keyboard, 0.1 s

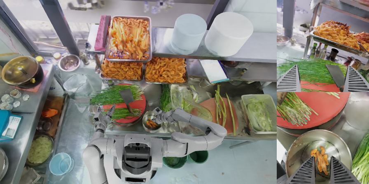R 178 1452 487, -26 93 27, 74 1 68, 39. L -227 1231 509, 6 38 92, 95 -30 6, 119. Camera 1602, 2 89 46, 100 -2 0

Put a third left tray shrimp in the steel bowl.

R> d5 r18 w3 z32
